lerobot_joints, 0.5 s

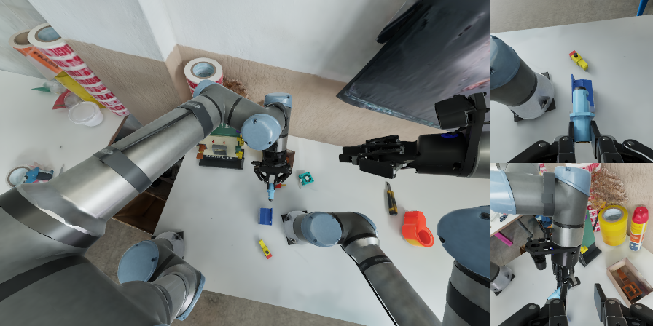R joints -98 -36 -116 -94 129 -32, 183 -293 454, 41 58 -70, 61 -75 -26, 34. L joints -131 -100 -94 -102 68 -197, 177 -155 218, -57 -1 -82, 26 95 -19, 21. Camera 69 6 762, 37 -13 -92, -15 -99 7
{"right_j1.pos": -98.0, "right_j2.pos": -36.0, "right_j3.pos": -115.7, "right_j4.pos": -93.5, "right_j5.pos": 129.2, "right_j6.pos": -32.3, "right_grip.pos": 38, "left_j1.pos": -130.7, "left_j2.pos": -100.4, "left_j3.pos": -94.1, "left_j4.pos": -102.5, "left_j5.pos": 67.7, "left_j6.pos": -197.0, "left_grip.pos": 24}

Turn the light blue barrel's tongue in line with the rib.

{"right_j1.pos": -98.0, "right_j2.pos": -36.0, "right_j3.pos": -115.7, "right_j4.pos": -93.5, "right_j5.pos": 129.2, "right_j6.pos": -32.3, "right_grip.pos": 39, "left_j1.pos": -131.7, "left_j2.pos": -101.6, "left_j3.pos": -93.2, "left_j4.pos": -102.3, "left_j5.pos": 69.6, "left_j6.pos": -195.4, "left_grip.pos": 0}
